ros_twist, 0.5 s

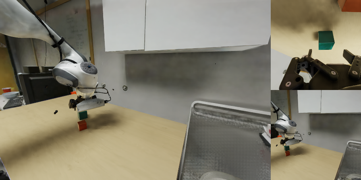R 570 9 82, 23 60 -77, -93 36 1, 88. Camera 197 -596 365, 84 48 -24, 50 -87 2

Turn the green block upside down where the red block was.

twist: {linear: {x: 0.014, y: 0.030, z: -0.069}, angular: {x: 0.00, y: -0.01, z: 0.08}}
gripper: {position: 0.088}
